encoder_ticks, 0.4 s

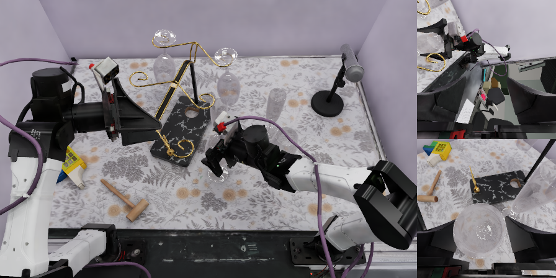R joints 47 79 35 24 -8 -2, 263 6 143, 54 77 -35, 82 -57 0, 91. L joints -3 58 78 -50 71 -40, 161 126 411, 23 -96 -17, -31 -24 92, 91. Camera -190 3 940, 52 2 -85, 0 -100 -2
2579,2952,2451,2318,1959,2023,91,2013,2713,2930,1481,2858,1592,91

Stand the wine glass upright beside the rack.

2571,2864,2441,2223,1948,2023,92,2013,2713,2930,1481,2858,1592,91
